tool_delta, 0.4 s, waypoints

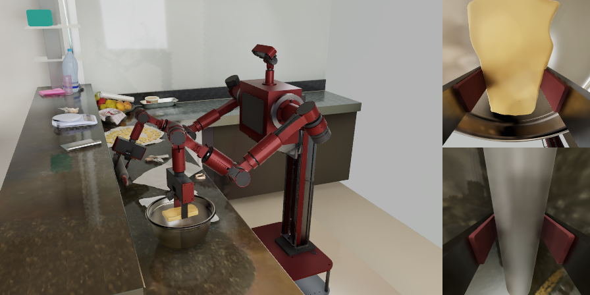R -530 799 1897, -44 88 -16, -82 -47 -32, 49. L -149 714 1272, 0 100 0, -46 0 89, 61. Base. Head 4 42. Camera 831, 0 34 94, 100 0 0

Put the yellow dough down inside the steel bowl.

R500495503501500500457 L499498576500500498498 B500500500
